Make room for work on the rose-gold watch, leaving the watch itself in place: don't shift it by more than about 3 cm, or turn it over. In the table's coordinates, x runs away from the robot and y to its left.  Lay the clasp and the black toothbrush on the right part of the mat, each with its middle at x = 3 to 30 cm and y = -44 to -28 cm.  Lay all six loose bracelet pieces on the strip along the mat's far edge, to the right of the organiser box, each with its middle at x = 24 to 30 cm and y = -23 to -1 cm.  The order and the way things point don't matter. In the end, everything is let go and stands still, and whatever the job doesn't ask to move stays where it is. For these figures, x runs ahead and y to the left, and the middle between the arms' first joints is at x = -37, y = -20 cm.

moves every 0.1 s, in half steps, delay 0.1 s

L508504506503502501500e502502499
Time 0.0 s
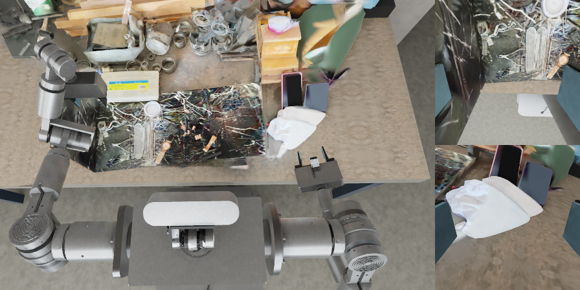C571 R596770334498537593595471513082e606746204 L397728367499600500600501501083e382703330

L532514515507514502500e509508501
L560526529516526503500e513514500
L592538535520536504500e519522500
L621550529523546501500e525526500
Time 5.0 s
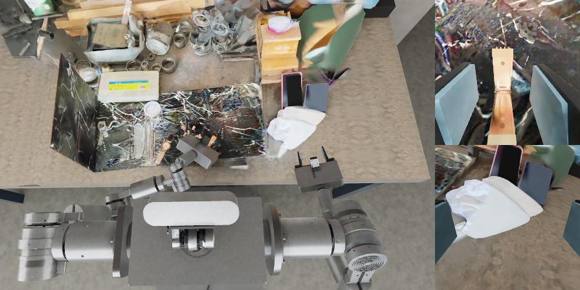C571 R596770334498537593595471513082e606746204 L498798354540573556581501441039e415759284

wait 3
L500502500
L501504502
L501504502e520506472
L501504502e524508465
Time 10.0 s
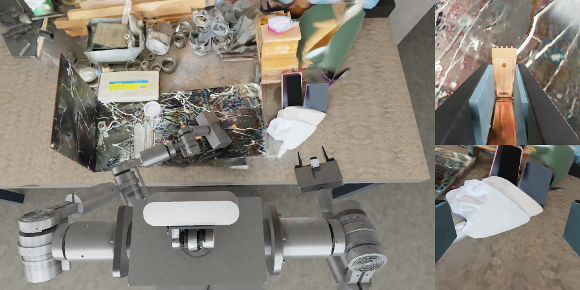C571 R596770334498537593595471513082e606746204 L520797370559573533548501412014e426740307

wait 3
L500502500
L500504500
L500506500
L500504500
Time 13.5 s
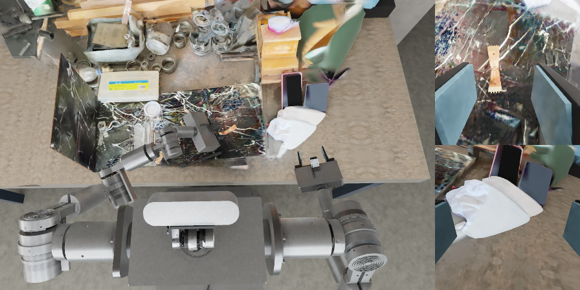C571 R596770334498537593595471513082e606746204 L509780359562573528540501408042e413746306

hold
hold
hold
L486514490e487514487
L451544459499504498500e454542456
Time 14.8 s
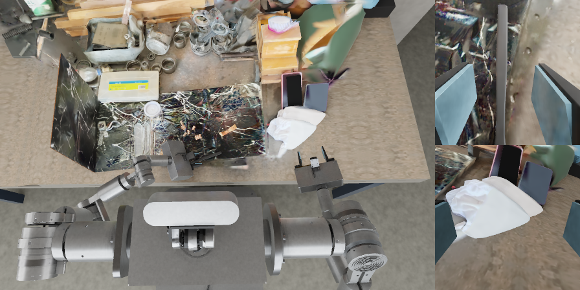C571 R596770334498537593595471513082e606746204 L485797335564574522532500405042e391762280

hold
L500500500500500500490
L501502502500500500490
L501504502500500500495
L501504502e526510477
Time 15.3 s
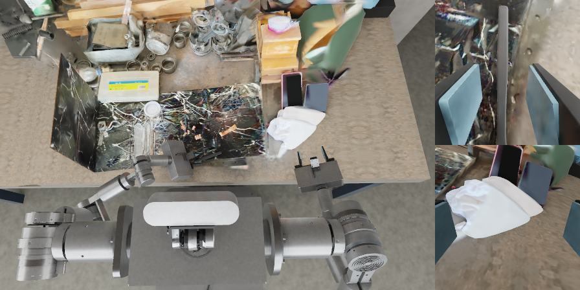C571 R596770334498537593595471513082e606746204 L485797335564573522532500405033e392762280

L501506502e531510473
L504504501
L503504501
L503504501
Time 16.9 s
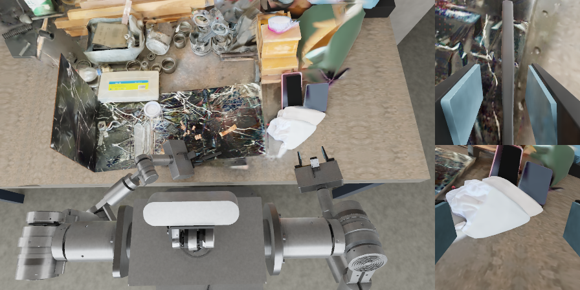C571 R596770334498537593595471513082e606746204 L486800337565573523532501405033e399764274

L500504500
L500504500
L500502500
L500504500
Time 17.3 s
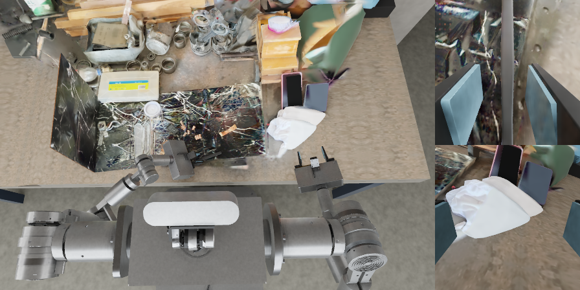C571 R596770334498537593595471513082e606746204 L486801336564573522532501405033e399764274

L500506500
hold
L500500500
hold
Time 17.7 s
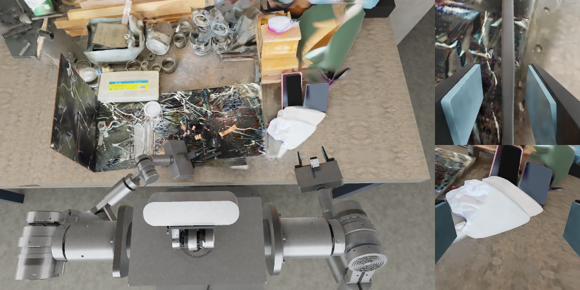C571 R596770334498537593595471513082e606746204 L486801337565573523532501405032e399764274

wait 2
L500502500500500500473
L500500500500500500473
L500500500500500500488
hold
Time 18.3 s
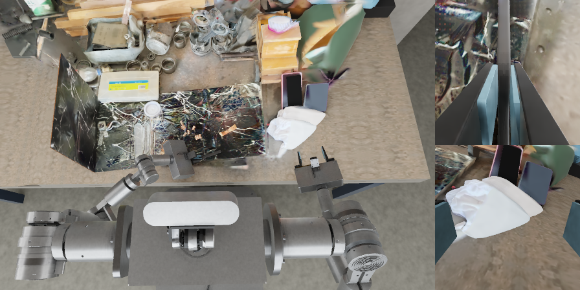C571 R596770334498537593595471513082e606746204 L486801337565573523532501405009e399764274

L500486500500498500500
L500472500500494500500
L527450518500490500500
L556430534500486500500
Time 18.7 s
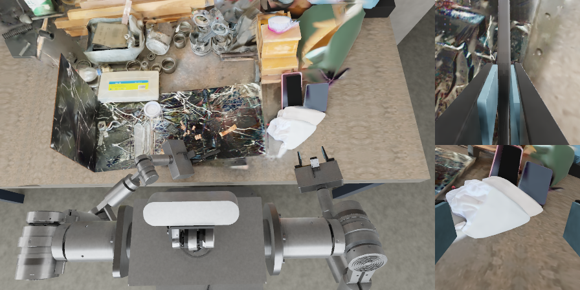C571 R596770334498537593595471513082e606746204 L487798337563574524535501406009e401764274

L537454523501492497500
L510488505
hold
hold
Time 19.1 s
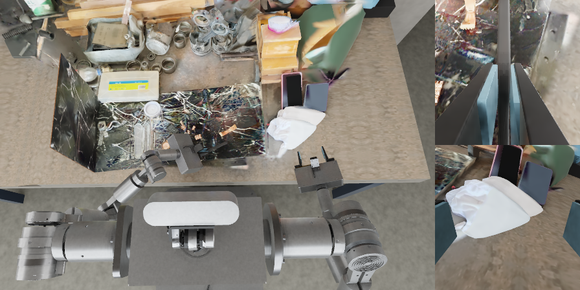C571 R596770334498537593595471513082e606746204 L494789341563572528540501408009e409763277

hold
L508502504e504498505
L521506512e511494515
L539508521498496501500e521488527
L554512529e529482537
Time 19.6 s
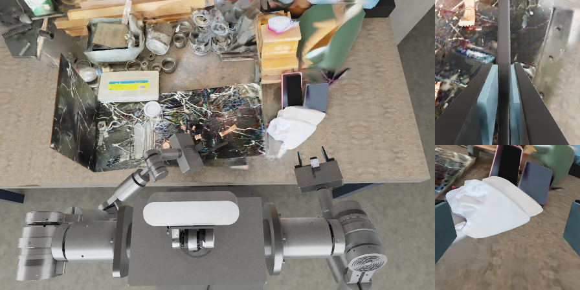C571 R596770334498537593595471513082e606746204 L496792343562573528541500409009e411762279

L563514536499496498500e533478542
L566514539499494498500e536472545
L563516538500494500500e539468546
L557516538501494502500e537468542
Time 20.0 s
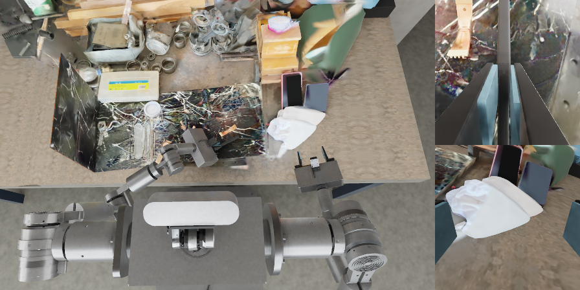C571 R596770334498537593595471513082e606746204 L509795350562573529544499410009e417757288

L550512536e536466539
L540508531503496501500e530470532
L525506525e521478525
L517502513e513486515
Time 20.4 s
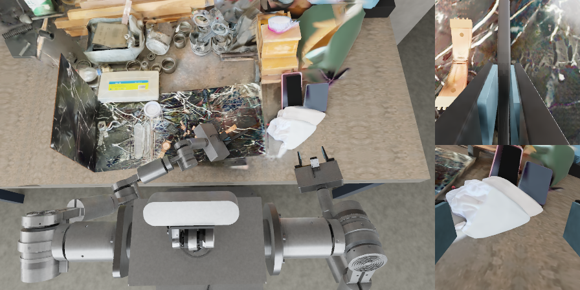C571 R596770334498537593595471513082e606746204 L518798357560573532547500412009e424751295

L506500506e504494505
hold
hold
hold
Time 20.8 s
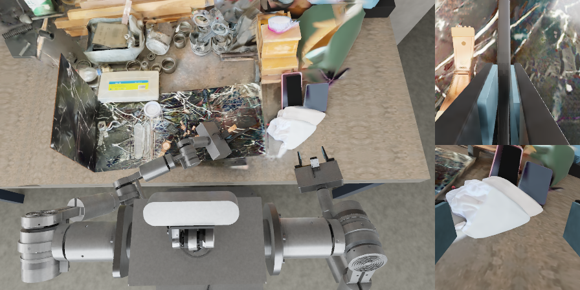C571 R596770334498537593595471513082e606746204 L520798359560573533547501412009e426749297

hold
L500502500
L500504500
L500504500
L500504500
L500506500
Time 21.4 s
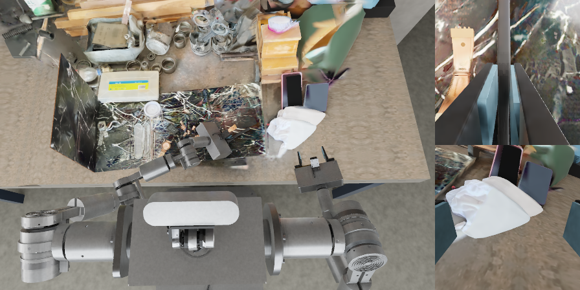C571 R596770334498537593595471513082e606746204 L520798359560573533547501412009e426749297

L500504500
L499504498
L500504500
hold
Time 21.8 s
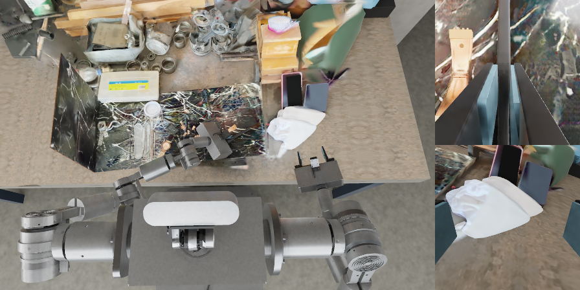C571 R596770334498537593595471513082e606746204 L521799359561572533547501412009e426749297

L498504501
L499506498
L500504500
L500504500
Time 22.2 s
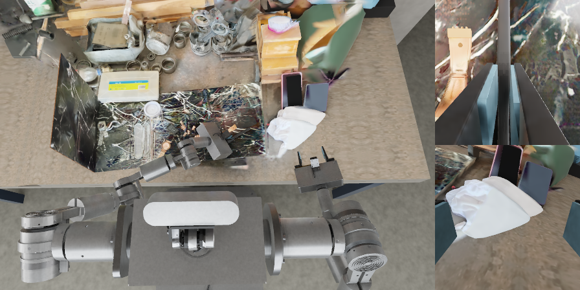C571 R596770334498537593595471513082e606746204 L521799359561572533547501412008e426749297

L500506500
L500504500
hold
L500500500
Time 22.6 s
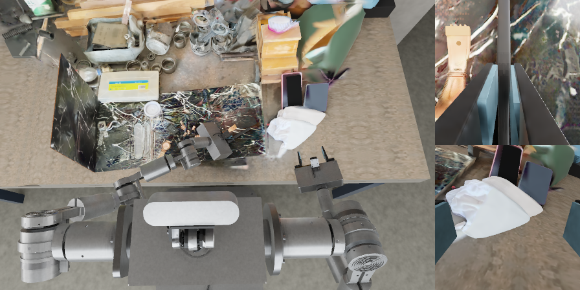C571 R596770334498537593595471513082e606746204 L521800359561572533547501412008e426749297

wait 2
L500500500500500500512
L500498500500500500512
L500478500500500500506
L500458500
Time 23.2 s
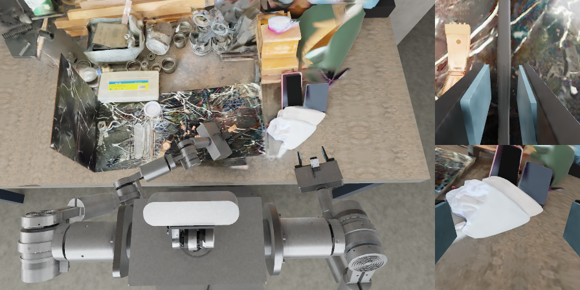C571 R596770334498537593595471513082e606746204 L520800359560573533547501412020e425749297

L477438508499508504512
L451428512497518509512
L430428523499520509500
L423434528499518509500
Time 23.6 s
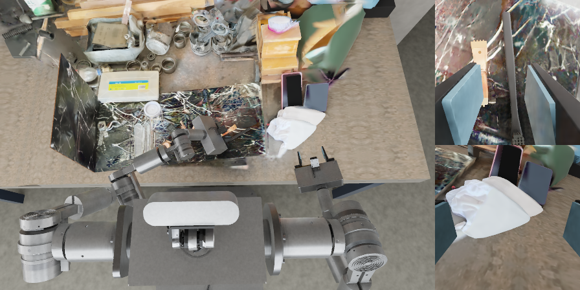C571 R596770334498537593595471513082e606746204 L514787359559576526539501408032e421745304

L455464517500510506500
L490490508
hold
hold
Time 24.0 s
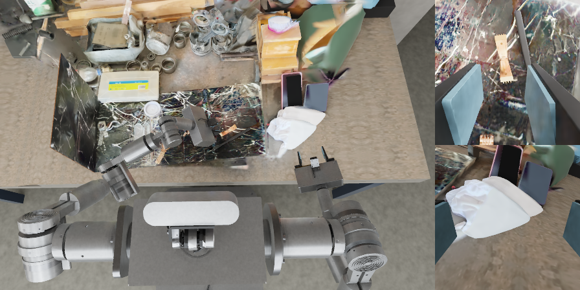C571 R596770334498537593595471513082e606746204 L505780363558578522534502406032e414741310

hold
L490510501499502503500e493498504
L460538507498510507500e468494513
L425564516497516509500e440488522
L395576526497516509500e420482527
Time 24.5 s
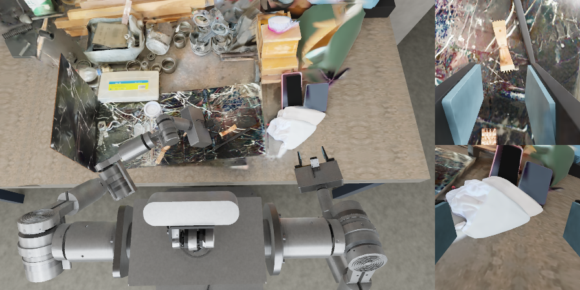C571 R596770334498537593595471513082e606746204 L500786363557580517528501404032e410740312

L383568535497514509500e417478523
L392550536498508507500e430476519
L429526526e453484511
L470508512e482494504
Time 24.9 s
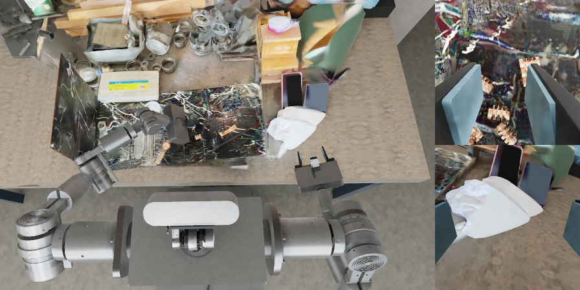C571 R596770334498537593595471513082e606746204 L478799369554584511519501402032e395737316

L494502502
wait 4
L501502497
L501504497
L501504497e522522482
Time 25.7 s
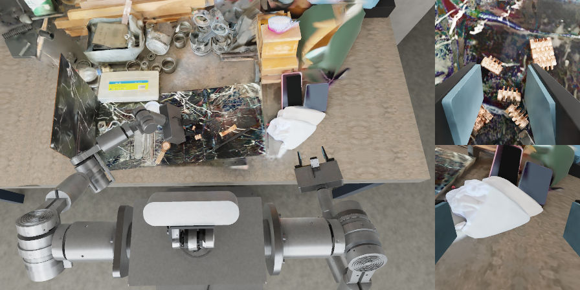C571 R596770334498537593595471513082e606746204 L476800370553584511520501402032e393736316

L503504497e525526479
L506502494
L503502497
L499504498
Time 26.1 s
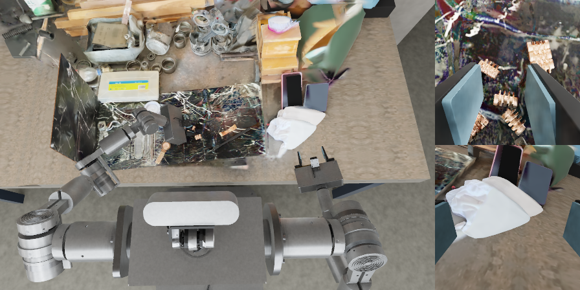C571 R596770334498537593595471513082e606746204 L477800369554584511519501402032e396740313

hold
L500502500e514510491
L500504500e516510491
L504504499
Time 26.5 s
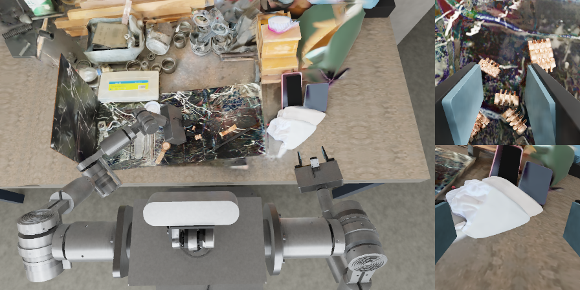C571 R596770334498537593595471513082e606746204 L477800369554584512519501402032e397741313

hold
L498502501
L498504501
L498504501
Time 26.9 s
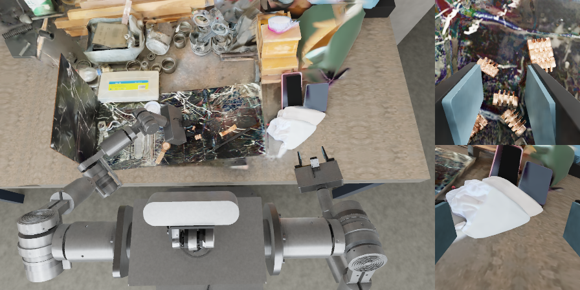C571 R596770334498537593595471513082e606746204 L477801369553584511519501402032e397741312

L499504498
L500504500
L498504501
L498504501
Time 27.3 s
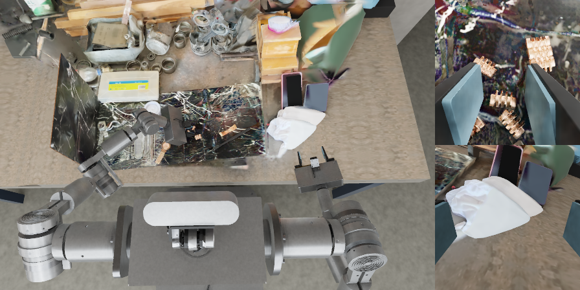C571 R596770334498537593595471513082e606746204 L477802369553584511519501402032e397741312

L500500500
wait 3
L500502500500500500479
L500502500500500500479
L500502500500500500490
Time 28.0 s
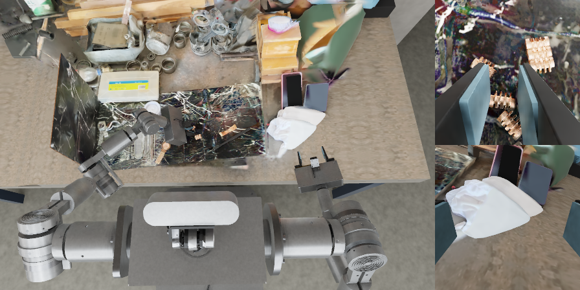C571 R596770334498537593595471513082e606746204 L477802369554584511519501402019e398741312

L500502500500500500493
L499484498500494500494
L500472500500486500494
L489450525500476500490
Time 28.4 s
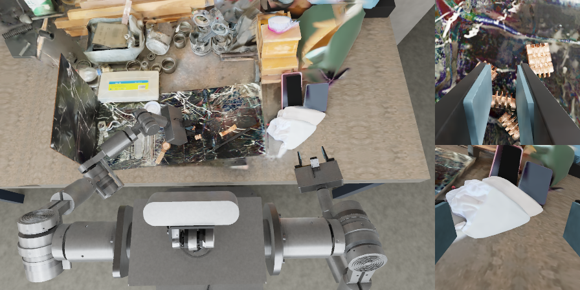C571 R596770334498537593595471513082e606746204 L478799369554583513523501403018e397742312

L478432547500466500490
L472428568502462499504
L468436576502464499500
L481462544500480500490
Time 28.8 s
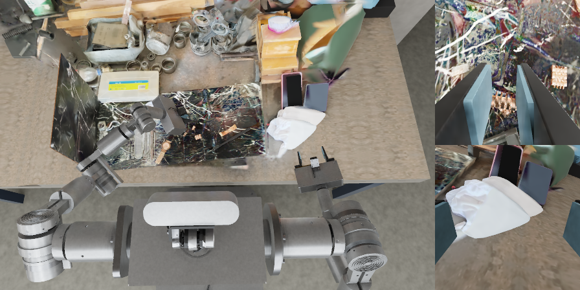C571 R596770334498537593595471513082e606746204 L472787380549583526547501411018e397740313

L497490509
L500500500500500500504
hold
L500500500500500500490
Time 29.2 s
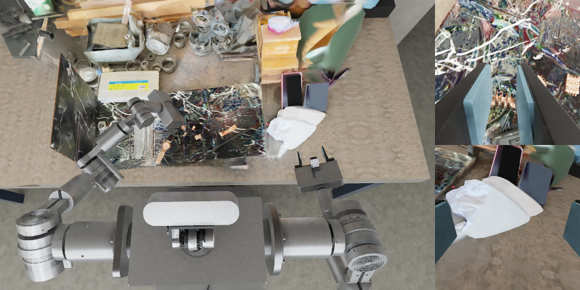C571 R596770334498537593595471513082e606746204 L470783384547583529552501414018e397738315

L500504506500496500490e503498501
L496516527498486501504e508492506
L490530552496474501500e517484513
L483536569498466501490e521478518
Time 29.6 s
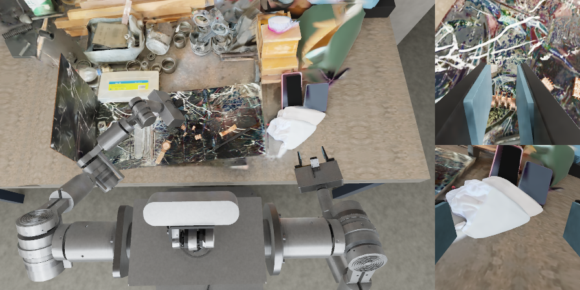C571 R596770334498537593595471513082e606746204 L469786387544584531558499419018e399737316

L475542576498462501490e523474520
L465542577500462500504e528470520
L459536573503464501500e525470519
L457530561503468501490e525470517
